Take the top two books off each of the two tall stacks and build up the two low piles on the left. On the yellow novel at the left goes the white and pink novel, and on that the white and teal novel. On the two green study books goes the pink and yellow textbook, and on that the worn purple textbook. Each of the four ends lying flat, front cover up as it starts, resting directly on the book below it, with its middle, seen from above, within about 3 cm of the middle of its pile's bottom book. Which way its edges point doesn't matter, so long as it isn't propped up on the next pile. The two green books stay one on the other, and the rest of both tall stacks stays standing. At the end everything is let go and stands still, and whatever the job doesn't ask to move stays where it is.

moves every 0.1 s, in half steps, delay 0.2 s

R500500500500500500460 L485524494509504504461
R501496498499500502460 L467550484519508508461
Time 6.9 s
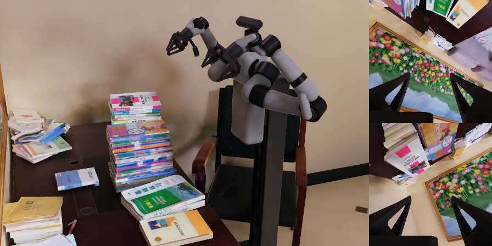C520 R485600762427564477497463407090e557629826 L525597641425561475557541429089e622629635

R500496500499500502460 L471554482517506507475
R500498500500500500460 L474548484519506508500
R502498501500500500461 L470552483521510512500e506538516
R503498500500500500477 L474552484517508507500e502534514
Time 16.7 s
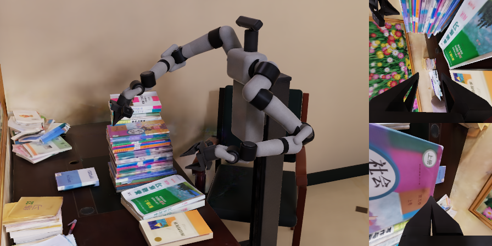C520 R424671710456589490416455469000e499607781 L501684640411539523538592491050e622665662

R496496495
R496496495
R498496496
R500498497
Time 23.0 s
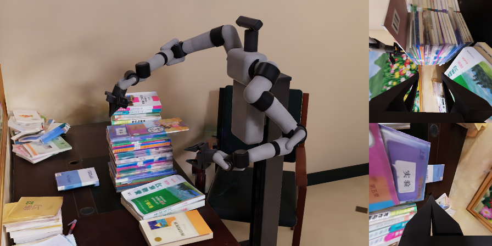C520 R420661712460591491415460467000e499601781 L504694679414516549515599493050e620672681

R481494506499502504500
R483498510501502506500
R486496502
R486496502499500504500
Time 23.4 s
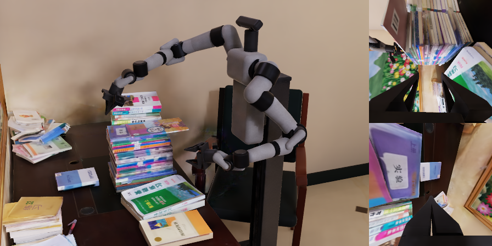C520 R416659714457590491416456468000e499601781 L504694679414517549515599492050e620672681

R486496505
R493500503
R496502505
R498502503
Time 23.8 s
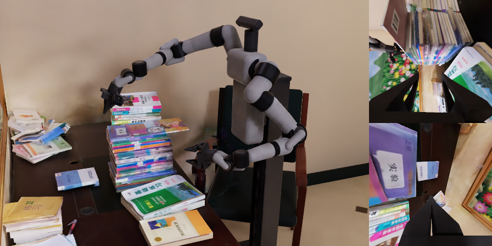C520 R414658714455589490417455468000e499601780 L504694679414517549515599492050e620672681

R498502503
hold
R499504502
hold
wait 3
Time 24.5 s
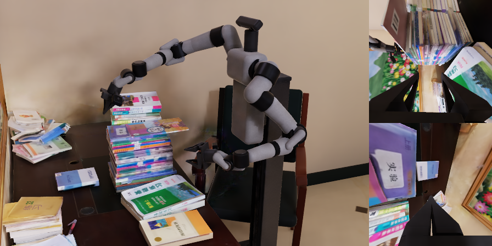C520 R414659714455589490417455468000e499601780 L504694679414517549515599492050e621672681

hold
L513470534504512505500
L524442566508524513500
L530422585512530518500
L533428588514530515500
L522434580513526512500
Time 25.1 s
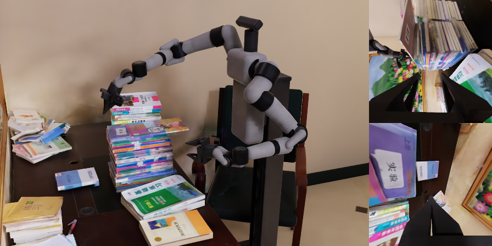C520 R414659714455589490417455468000e499601780 L507686688420511559508599493050e621671681

L506446571512520511500
L483472554505512506500
L468484538502504504500
L465492524
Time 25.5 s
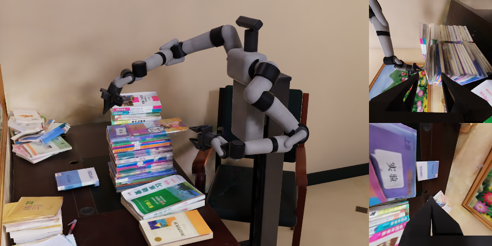C520 R414659714455589490417455468000e499601780 L509676703430500571501600500050e621671680

L479498512
L483498510
L482498512
L482498512
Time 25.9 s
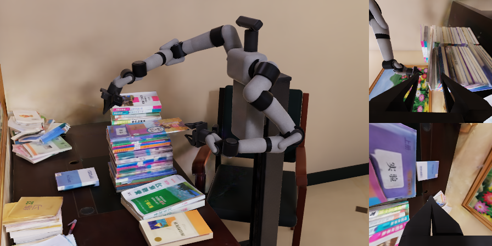C520 R414659714455589490417455468000e499601780 L504675706430500571500600500050e617673681

L484498508
L486498509
L486498509
L487498508
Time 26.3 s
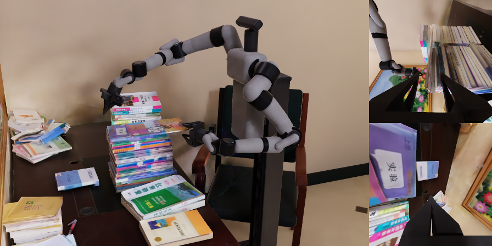C520 R414659714455589490417455468000e499601780 L501675709430500572500600500050e615674682

L487498508
L492498504
L496498502
hold
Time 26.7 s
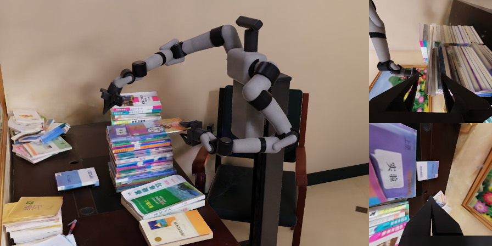C520 R414659714455589490417455468000e499601780 L499675710430500571500600500050e613675682

hold
L499498502500500500460
L499498502500500500460
L499498502500500500464
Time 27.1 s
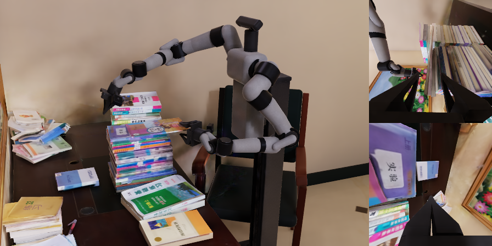C520 R414659714455589490417455468000e499601780 L499675710430500571500600500036e613675682

L500498500500500500485
L500496500502500501495
L500498500502500501495
L500498500500500500495
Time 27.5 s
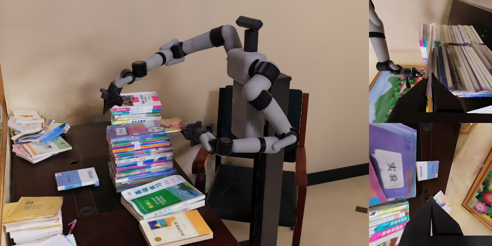C520 R414659714455589490417455468000e499601780 L499675710430501571501600500006e613675682

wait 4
L500476497505500506495
L501452496510500510495
L495454467507496507495
L487470439502492504495
L486490438497492500495
L488492445500494500495
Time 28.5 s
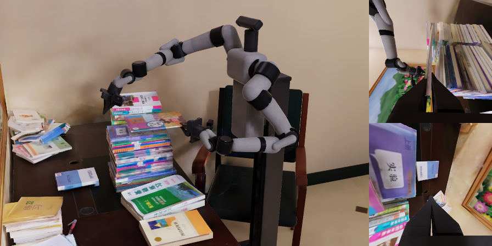C520 R414659714455589490417455468000e499601780 L498669704428495569497600504006e612675680

L488494437500494500495
L485498425497490498495
L490496456
R498520489 L492494457497496500495
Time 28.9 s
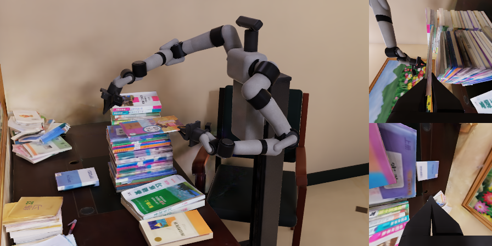C520 R414659714455589490417455468000e498601780 L495669691424497565499600503006e611674675

R495542479 L489496440500494500495
R499560467 L484494422497492500495e480498476
R503542475 L491494454e485502489
R505536476 L492492457498496499495
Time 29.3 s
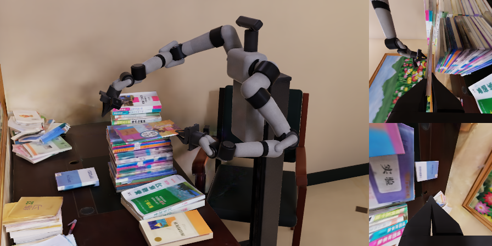C520 R412665712454589491417454469000e498604777 L493670679420500561500600501006e609673670

R498536479 L488490445500494500495
R500548476 L485494425496490499495
R505536479 L491494451
R507526487 L491490454500496500495
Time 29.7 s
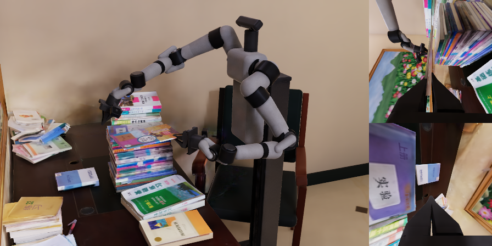C520 R412673709454589491417454468000e497609773 L490670668417502556503600500006e606673666

R505522494 L489492440500494500495
R504528495 L485496425496492499495
R507524497 L491492451
R513510499 L498500459499496502495
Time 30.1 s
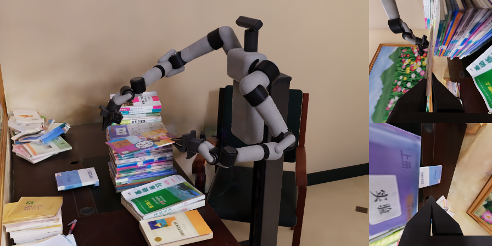C520 R413678707454589491417454468000e497612772 L488671656415505552505600499006e604671661

R517498500 L502514450498494499495
R534498500501500496500 L512542459496492495495
R544500504501500488500 L524552490495498494495
R536500504501500488500 L524538508
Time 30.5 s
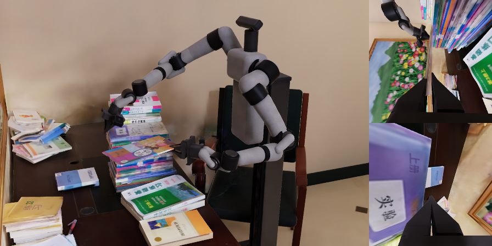C520 R416680707455589491417454468000e497613773 L488675647413510548509600495006e603670659

R534500505501500488500 L527544514500500497495e511512530
R536500504503500490500 L529550521500500497495e515514538
R542502503503498485500 L533554526500500497495
R529500501503498490500 L523534519
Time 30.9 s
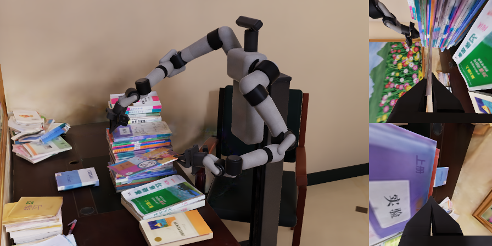C520 R422680708460591492414459468000e498612776 L493686650413514548512599493006e605671662

R530500502503500490500 L523532519500500500495
R538502502502500487500 L525538523497502500495
R545504503502500484500 L532554528500502497495
R532504503503500490500 L524538522
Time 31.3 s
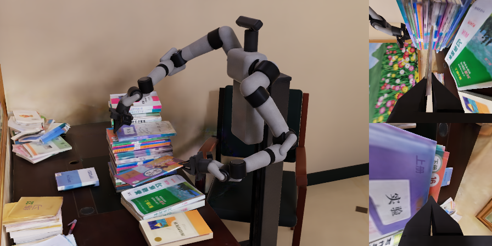C520 R427680709465593493412464467000e498610777 L497695653413518547515598490006e607673667

R536506504504500488500 L520538517501500498495
R546506504503500485500 L522544518
R549506503503498482500 L523548519501500498495
R553506506503498482500 L523558516
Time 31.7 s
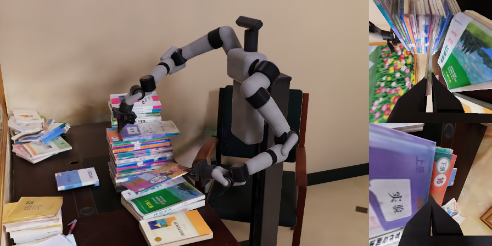C520 R432679709469595494411469468000e498608779 L502705657415521548517598489006e610673670

R560508509504500481500 L517558514
R553508506503500485500 L509532509
R538508505503498490500
R516482502502498494500 L500496497
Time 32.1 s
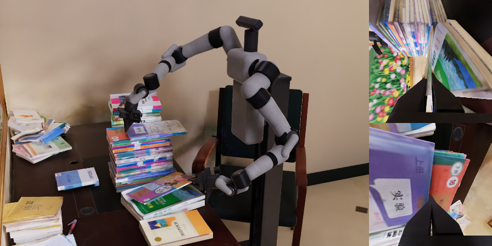C520 R439679710476597495409476467000e499606781 L506716660414521547519598491006e610673671

R500454500502500494500
R486432495498500503500
R471420492496500516500
R477432494496500516500
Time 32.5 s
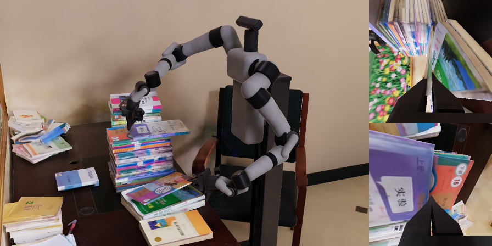C520 R439674710477597496409477467000e499603782 L506716660414522547519598490006e610673671

R476434495494498518500 Le507494487
R470428501495498521500 Le507494487
R469428502496500522500
R468434517497498518500
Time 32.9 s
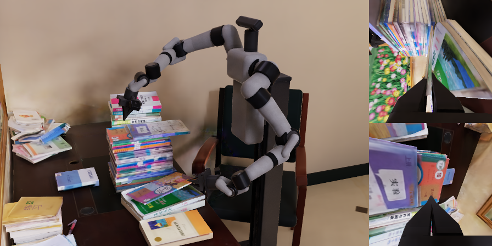C520 R435662710466594492412466467000e500598784 L506716660415522548519598490006e611673670

R471440531499496514500
R475456534500498510500
R478466544501496506500
R481474553502492501500
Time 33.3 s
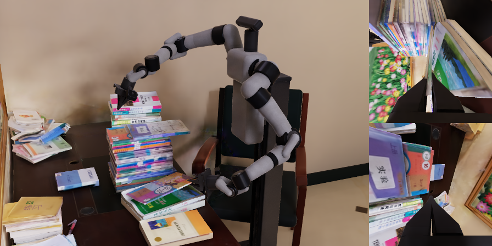C520 R428652716457590492416457467000e502594788 L506716660415522548519598490006e611673669

R482476563502494501500
R483480569504496498500
R485482566504494498500
R484480567504494495500
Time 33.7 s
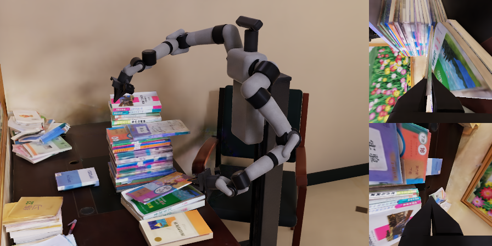C520 R424648726456589491419456462000e506591795 L506716660415521547519598490006e611673669

R482482576504496495500
R483484579504498495500
R485486573504496495500
R485486573505496494500 Le504496491
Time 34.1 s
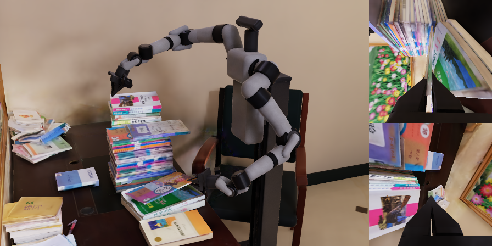C520 R420644739458590490421458456000e510588801 L506716660415521547519598490006e611672669

R486490574505496494500 Le504496491
R487492572505496494500
R486492574505496494500
R486490574504496495500
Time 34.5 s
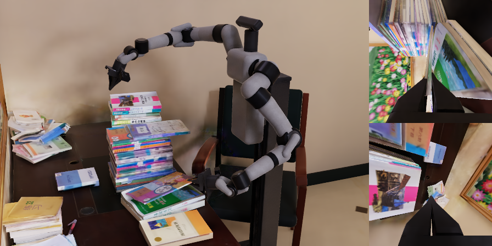C520 R417641751459591491422460452000e513586804 L506716660415521548519598490006e611672668

R487492569504496495500
R495496545504498495500
R497498535
R498498530504496495500
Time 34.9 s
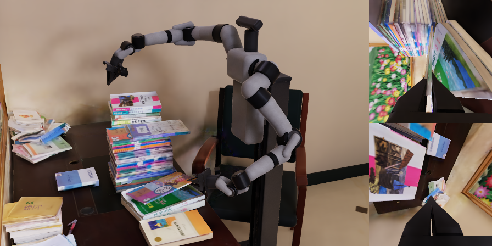C520 R413638765461592492422463449000e515585807 L506716660415521548519598490006e611672668

R493496534
R494498533
R499500522
R500500517502498497500
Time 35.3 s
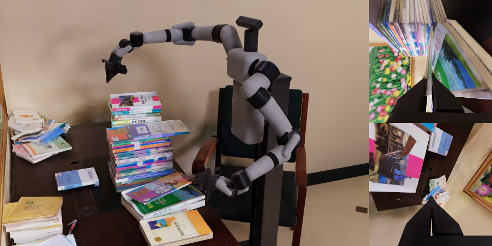C520 R411637770462592492423464447000e515585807 L506716660415521547519598490006e611672668

R500498520
R499498519
R501500516502498497500
R499500519
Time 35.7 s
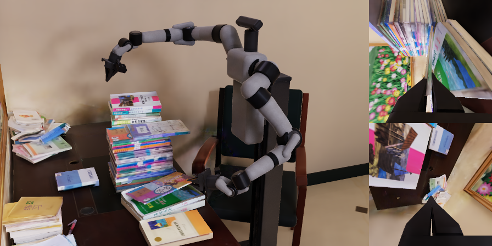C520 R411637773462592492424464446000e515585807 L506716660415521547519598490006e611672668

R502502511
R504502505
R504502501
R504502501
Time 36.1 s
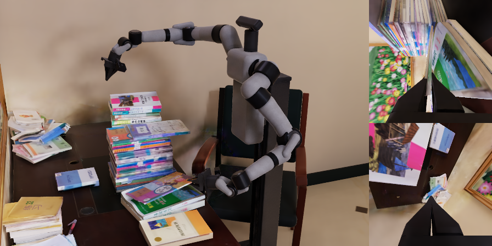C520 R410636775462592492424464446000e515585807 L506716660415521547519598490006e611672668

R504502501
R504502501
hold
hold
hold
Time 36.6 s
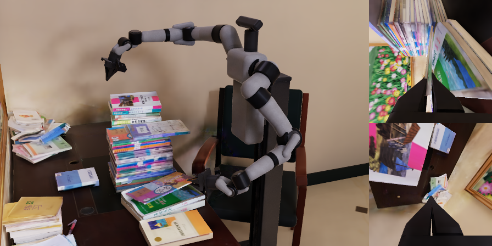C520 R410637775463593493423465446000e515585807 L506716660415521547519598490006e612672668

L496510502492500487540
L495520504486500475540
L496522502482500470536
L498524499483500468515
